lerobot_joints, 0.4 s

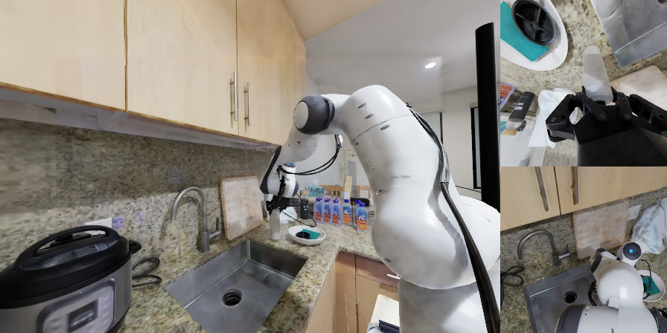R joints -20 23 -10 -116 25 171 -19, 615 -387 313, 45 -28 -85, 53 85 0, 56. Camera 39 401 590, 70 -71 1, -71 -70 -2
{"j1.pos": -20.5, "j2.pos": 22.9, "j3.pos": -10.0, "j4.pos": -116.5, "j5.pos": 25.1, "j6.pos": 171.0, "j7.pos": -19.3, "grip.pos": 63}

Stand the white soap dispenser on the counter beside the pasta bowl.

{"j1.pos": -20.9, "j2.pos": 24.8, "j3.pos": -9.6, "j4.pos": -115.3, "j5.pos": 25.5, "j6.pos": 172.5, "j7.pos": -19.4, "grip.pos": 17}
